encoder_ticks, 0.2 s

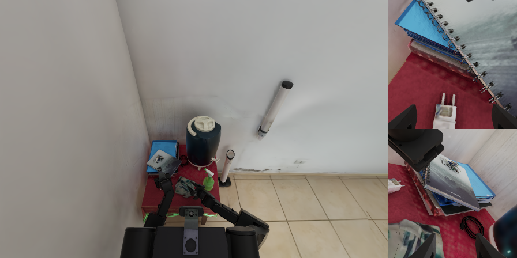R joints -19 31 59 -109 3 -6 15, 384 4 162, 68 72 -14, 65 -50 57, 35. L joints 12 -4 -20 100 -16 45 -75, 453 220 117, 62 36 -70, 48 -88 -2, 65. Camera -96 12 1228, 69 -2 -72, 0 -100 3
1827,2405,2722,812,2079,1985,2219,35,2190,1999,1822,3189,1871,2565,1190,65

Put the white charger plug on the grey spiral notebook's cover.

1827,2405,2722,812,2079,1985,2219,36,2119,1996,1815,3265,1879,2557,1205,65
